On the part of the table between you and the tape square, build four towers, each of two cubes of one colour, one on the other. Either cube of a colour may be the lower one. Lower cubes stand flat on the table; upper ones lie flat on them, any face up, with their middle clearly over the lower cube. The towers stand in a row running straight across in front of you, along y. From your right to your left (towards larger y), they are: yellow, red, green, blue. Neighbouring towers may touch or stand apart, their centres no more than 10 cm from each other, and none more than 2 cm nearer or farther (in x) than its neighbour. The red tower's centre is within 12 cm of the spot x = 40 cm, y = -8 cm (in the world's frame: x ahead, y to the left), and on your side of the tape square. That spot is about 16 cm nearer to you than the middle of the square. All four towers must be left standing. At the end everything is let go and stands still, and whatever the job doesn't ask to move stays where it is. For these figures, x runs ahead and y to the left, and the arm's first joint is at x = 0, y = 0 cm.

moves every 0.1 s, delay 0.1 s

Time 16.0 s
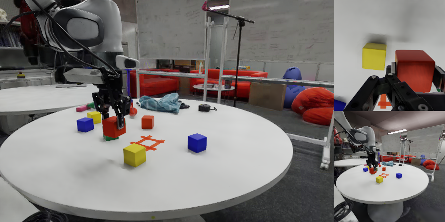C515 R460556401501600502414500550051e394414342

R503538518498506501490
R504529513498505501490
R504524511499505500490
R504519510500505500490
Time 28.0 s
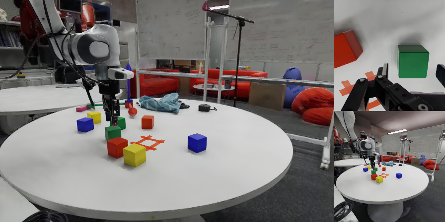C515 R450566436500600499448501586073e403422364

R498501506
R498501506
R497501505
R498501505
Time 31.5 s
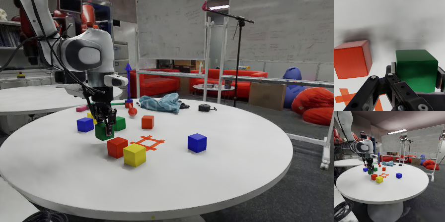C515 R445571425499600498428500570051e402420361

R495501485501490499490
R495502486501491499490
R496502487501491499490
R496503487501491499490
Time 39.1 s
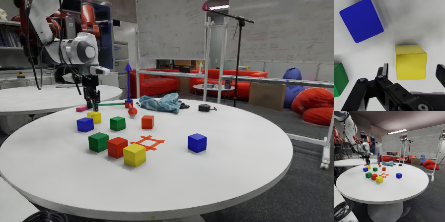C515 R413567490499600500434500575073e397439390

R501497498
R500498498
R499498498
R499498498
R499498498
R499498498
R499498498
R499498498
R499509501500497500500
R498519505500494500500
R498529506500494500500
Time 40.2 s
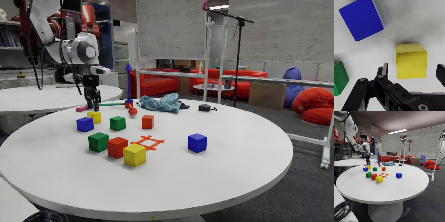C515 R413567490500600499434500575073e398440391

R499537508500494500500
R501533511501495500500
R503527513502496499500
R503519514503496499460
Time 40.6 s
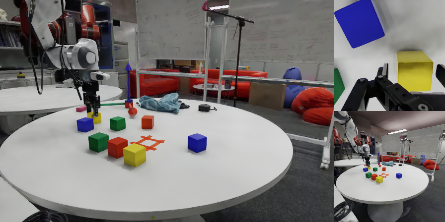C515 R412574488499600497432501573073e398442393

R503512513503497499460
R503509512503497499460
R503507511503497499460
R504496510503497499460
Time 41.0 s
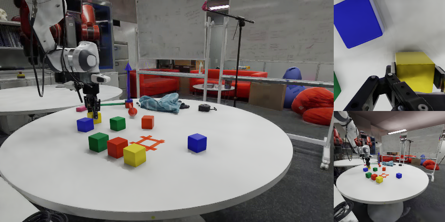C515 R412576489499600497432501573051e398444394

R504485508503497499460
R508469500502497499460
R511455490
R516451477
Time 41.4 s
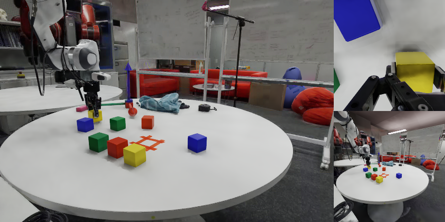C515 R413571492500600499431500572051e398442392

R519452465
R521461454
R521469448499498501490
R513481456499498502490
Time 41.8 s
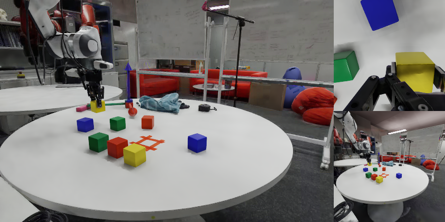C515 R420559485501600500430501571051e398434385

R513486456499497502490
R514488457500497502490
R518490454500497502490
R521490452501497502490
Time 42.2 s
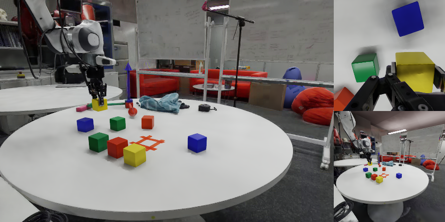C515 R425556476501600498429502570051e399429378

R523491451502497502490
R523493451503497502490
R523495452503497501490
R522497453503497501490
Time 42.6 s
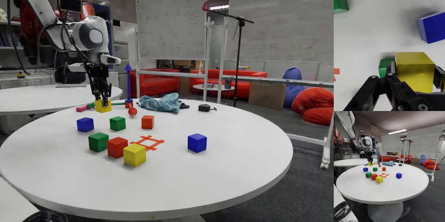C515 R434555462500600497427502568051e399424371

R522497453503497501490
R521498454503497501490
R522497454503497501490
R522497455504497500490
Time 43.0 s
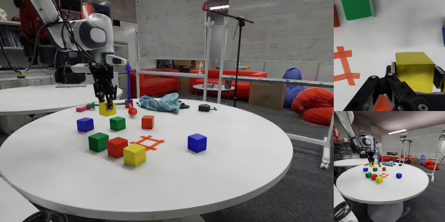C515 R441555451500600496425502567051e400421365

R522497455504497500490
R522497455504497500490
R522497455503497500490
R523497456503497500490
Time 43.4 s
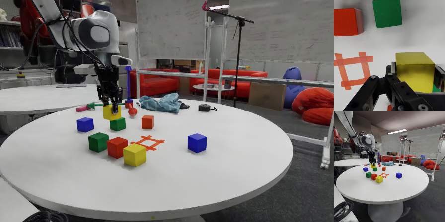C515 R450555437500600496424502565051e400419359

R523498457503497500490
R523498457504497500490
R523498457504497500490
R523498457504497500490
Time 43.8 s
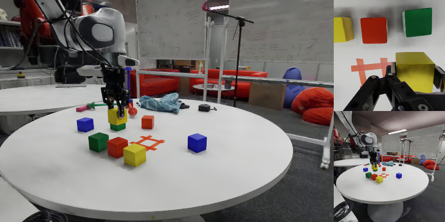C515 R458555424499600496422502563051e400417355

R523499457503497500490
R523499458503497500490
R523500459503497500490
R523501459504497499490
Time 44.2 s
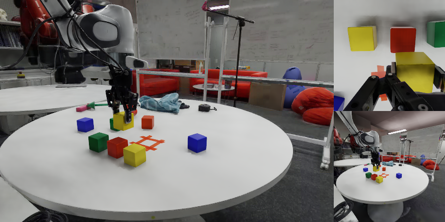C515 R466556412499600496421501561051e401417351

R515501471504497499490
R513502474504497499490
R511502477503498499490
R511502478503498499490
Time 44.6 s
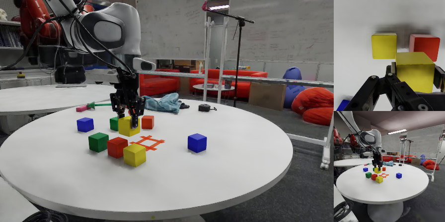C515 R471557403499600497419501559051e402416349

R509501482503499499490
R508503485503498499490
R507505487503498499490
R506506489503499499490
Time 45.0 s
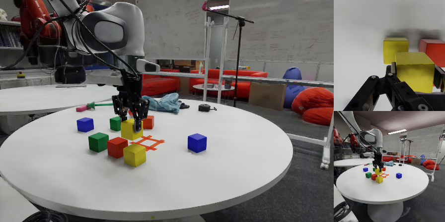C515 R474558399498600497419501558051e403416348

R506507490503499499490
R506508491503499499490
R507508491503499499490
R507509491503499499490
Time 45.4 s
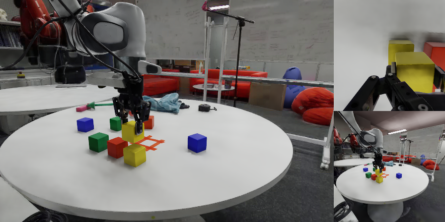C515 R475559396498600497418500558051e403416348

R507509492
R506508494
R504506496
R503505498
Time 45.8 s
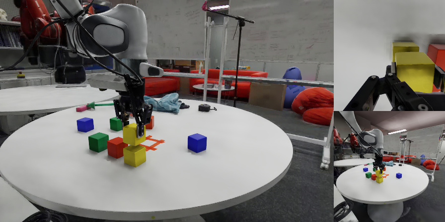C515 R476560394498600498418500557051e404417348

R503504498
R503503498
R503503498
R502503498
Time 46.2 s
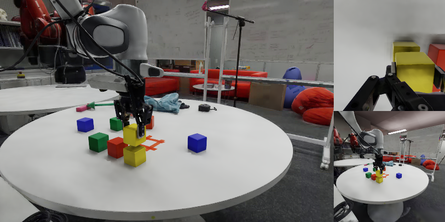C515 R477560394499600499418500557051e405417348

R501503499
hold
hold
hold
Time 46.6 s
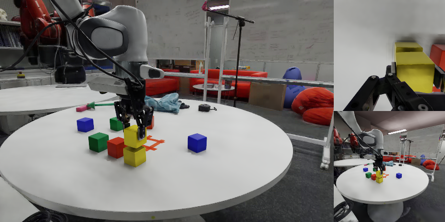C515 R477561394499600500418500557051e405417348

hold
hold
hold
hold
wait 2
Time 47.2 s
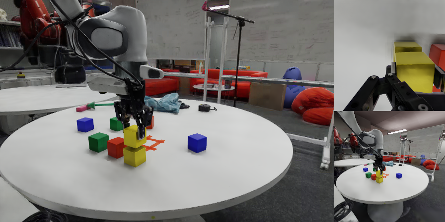C515 R477561394499600500418500557051e405417348

hold
R499503498
R498507496
R498509497
R498511497
R499510498
R499508499
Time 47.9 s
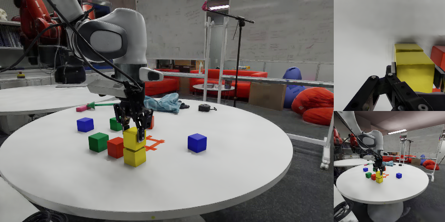C515 R477563393499600500418500558051e406417349

R499505499500500500522
R499503499500500500522
R499493499500499500522
R499483499500499500514
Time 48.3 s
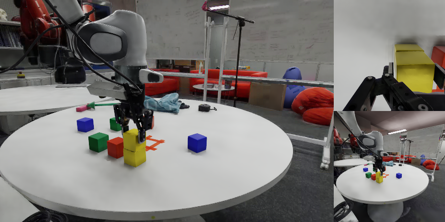C515 R477564393499600500418500558067e406417349

R504467504500499500506
R509453507
R518456514499502501500
R526464519498504501500
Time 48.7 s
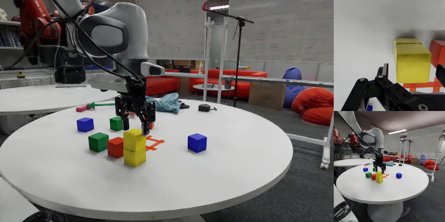C515 R480556396500600502418499558073e404417347

R532482521497506501500
R536498522496508502500
R539510523496509502500
R542518524496509503500
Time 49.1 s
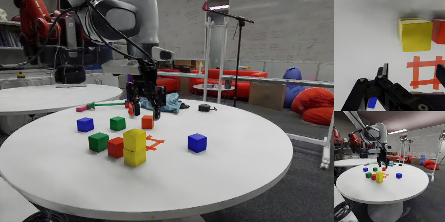C515 R487550402502600503421500561073e405417348

R544520524496509503500
R546520523497509503500
R547518522497510503500
R548517521497510503500
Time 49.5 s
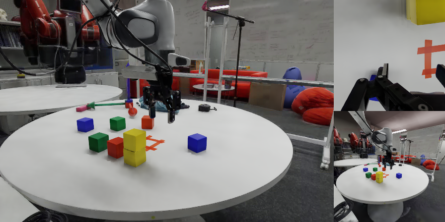C515 R499554408502600502425500566073e414423356

R548516519497510503500
R549515518497510502500
R536512513497508502500
R533511511497507502500
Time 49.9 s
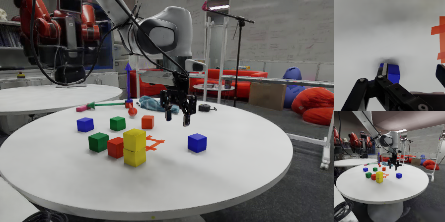C515 R512558413502600502430500572073e423430362

R530511510497507503500
R529509509497507502500
R523507507497506502500
R519508505497505502500
